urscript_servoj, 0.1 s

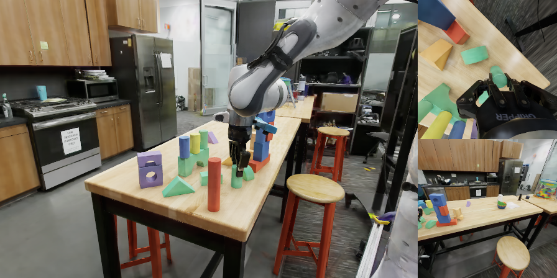R joints -6 -2 0 -141 0 140 -60, 475 -50 57, 0 0 -100, -80 60 0, 38. Camera 88 582 399, 60 -74 -30, -77 -63 1
servoj([-0.1039, -0.0288, -0.0004, -2.4546, 0.0084, 2.4436, -1.0420])
rq_move(145)

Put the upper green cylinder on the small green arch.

servoj([-0.1028, -0.0695, 0.0008, -2.4295, 0.0079, 2.3783, -1.0389])
rq_move(255)
